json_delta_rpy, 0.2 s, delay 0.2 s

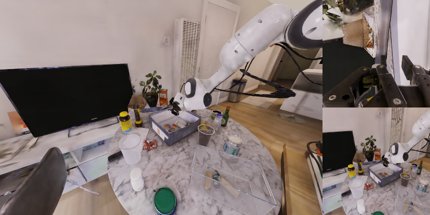R 807 -1 172, 87 -13 -47, -44 18 -88, 30. Camera 331 530 527, 65 -61 -44, -69 -72 -3

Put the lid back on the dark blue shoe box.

{"arm": {"position": {"x": 0.7, "y": -0.5, "z": -0.6}, "rotation": {"roll": -0.2, "pitch": -0.1, "yaw": 0.0}}}
